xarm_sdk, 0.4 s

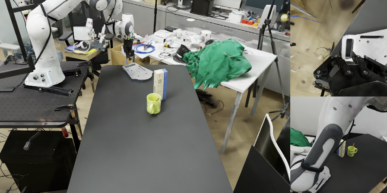R 439 464 78, 0 1 -100, 53 -85 -1, 38. Camera 517 -1199 876, 3 82 -58, 100 -3 0
arm.set_servo_cartesian([438.8, 463.8, 77.9, -179.6, 0.1, 32.0])
arm.set_gripper_position(373)

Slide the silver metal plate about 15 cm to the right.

arm.set_servo_cartesian([442.6, 468.0, 49.2, -179.7, 0.1, 32.1])
arm.set_gripper_position(374)
